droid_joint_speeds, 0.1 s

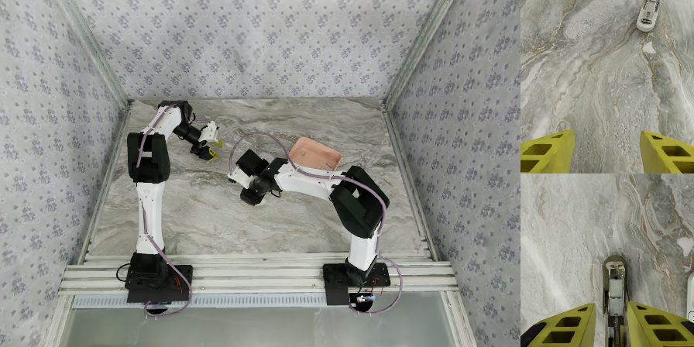R joints 50 106 72 -34 -4 -9, 257 27 69, 19 33 -93, 87 -49 0, 22. L joints -5 143 120 -75 48 102, 443 149 63, -15 -73 -66, -98 20 0, 45. Camera -172 -6 948, 50 0 -86, -1 -100 0

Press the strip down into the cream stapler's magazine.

[0.00, 0.05, -0.02, 0.04, -0.01, 0.03, 0.76, 0.00, 0.00, 0.00, 0.00, 0.00, 0.00, 0.52]
